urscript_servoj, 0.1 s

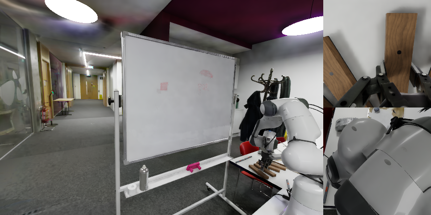R joints -35 37 -17 -120 22 153 -55, 459 336 15, 0 0 -100, -97 25 0, 39. Camera -859 -121 665, 49 86 -13, 87 -49 4
servoj([-0.6086, 0.6376, -0.3004, -2.0938, 0.3921, 2.6726, -0.9611])
rq_move(141)

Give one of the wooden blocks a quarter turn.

servoj([-0.6047, 0.6287, -0.3054, -2.0976, 0.3885, 2.6667, -0.9569])
rq_move(255)
